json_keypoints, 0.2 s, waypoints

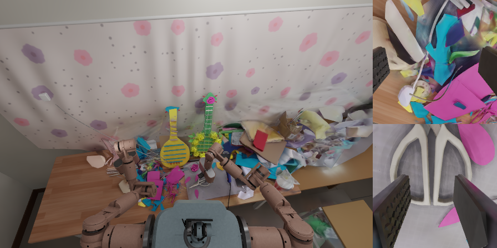R 422 -95 44, 1 -1 -100, 90 44 0, 37. L 434 411 133, 4 -2 -100, 68 -74 4, 82. Camera -90 38 1279, 64 1 -77, 2 -100 0
{"right": {"points": [421.5, -94.2, 163.7, 396.9, -107.4, 43.6, 448.0, -82.7, 43.9]}, "left": {"points": [428.7, 412.5, 252.5, 468.0, 373.0, 134.6, 399.1, 448.1, 130.6]}}

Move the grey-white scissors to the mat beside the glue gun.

{"right": {"points": [421.8, -93.5, 156.0, 397.0, -106.6, 35.8, 448.2, -81.6, 36.1]}, "left": {"points": [427.9, 410.9, 251.5, 467.0, 371.3, 133.6, 398.1, 446.4, 129.7]}}
